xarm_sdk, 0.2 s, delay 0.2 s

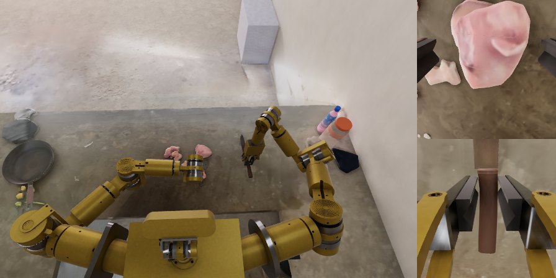R 428 -310 77, -1 0 -100, 7 -100 0, 20. L 383 -29 46, 22 -1 -98, -93 -29 -21, 90. Camera -106 -49 1265, 50 -3 -86, -4 -100 2
right.set_servo_cartesian([427.5, -309.5, 77.4, -179.9, 0.5, 4.3])
right.set_gripper_position(186)
left.set_servo_cartesian([383.1, -29.0, 46.4, -168.1, -4.1, -73.4])
left.set_gripper_position(840)

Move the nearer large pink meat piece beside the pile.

right.set_servo_cartesian([422.3, -286.4, 140.9, -178.3, 8.3, -9.9])
right.set_gripper_position(0)
left.set_servo_cartesian([387.9, -25.7, 26.8, -168.5, -4.0, -74.1])
left.set_gripper_position(661)
